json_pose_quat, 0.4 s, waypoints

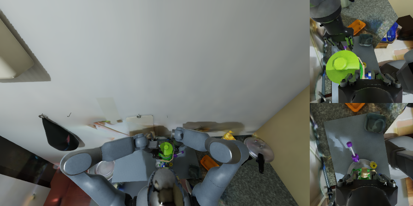R 367 -153 279, -1 1 -100, -98 21 1, 32. L 310 -34 341, -3 -51 -86, -98 20 -8, 33. Camera -41 38 1313, 70 -3 -72, -5 -100 -1
{"right": {"position": [0.367, -0.153, 0.279], "rotation": [0.002, -0.629, 0.777, 0.007], "gripper": 0.032}, "left": {"position": [0.310, -0.034, 0.341], "rotation": [0.177, 0.600, -0.755, 0.196], "gripper": 0.033}}

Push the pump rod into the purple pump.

{"right": {"position": [0.363, -0.205, 0.282], "rotation": [0.005, -0.629, 0.778, 0.007]}, "left": {"position": [0.318, 0.002, 0.378], "rotation": [0.178, 0.597, -0.758, 0.195], "gripper": 0.034}}
